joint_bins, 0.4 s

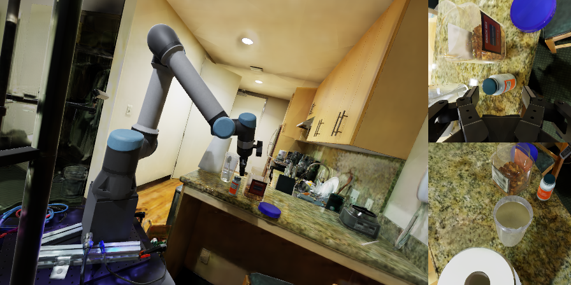R joints -225 -87 124 -144 -62 12, 527 -166 170, 51 16 -84, -65 -56 -50, 62. Camera -222 -683 368, 69 71 -12, 71 -64 28

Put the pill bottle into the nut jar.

165 154 83 178 74 96 184
